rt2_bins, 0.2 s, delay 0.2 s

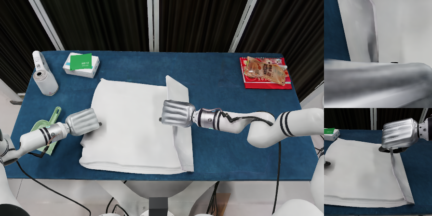R 380 -48 112, 15 2 -99, 3 100 3, 9, tips -18 98 106, -36 111 135, -42 82 97, -58 80 90, -63 82 58. L 390 282 10, 24 9 -97, 33 -94 -1, 9, tips 5 96 112, 22 106 139, 29 82 92, 42 78 76, 60 72 74. Camera 21 -2 842, 48 -1 -88, 1 -100 1

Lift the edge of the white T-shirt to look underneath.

0 128 112 135 130 124 122 255 128 128 128 128 128 128 128 128 128 128 128 128 128 128 128 129 128 128 128 128 128 255 128 128 128 128 128 128 128 128 128 128 128 128 128 128 128
